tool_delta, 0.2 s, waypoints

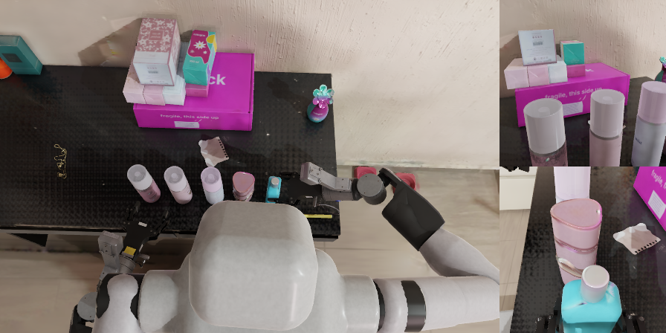R 87 1029 339, -88 45 14, 15 0 99, 54. L -235 990 266, 30 24 92, 95 0 -31, 70. Camera 1107, 2 93 37, 100 -2 0

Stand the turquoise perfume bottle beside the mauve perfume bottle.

R500499501500501500489 L500500500500500500501
